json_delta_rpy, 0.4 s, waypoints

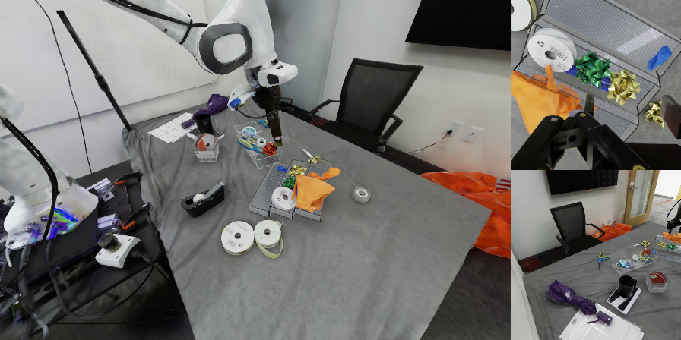R 638 -283 220, 12 -19 -97, 57 82 -9, 67. Camera 309 -654 537, 40 62 -67, 81 -58 -6

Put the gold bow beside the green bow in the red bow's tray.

{"arm": {"position": {"x": 45.4, "y": -32.9, "z": -66.4}, "rotation": {"roll": 1.4, "pitch": -0.3, "yaw": -3.5}}}
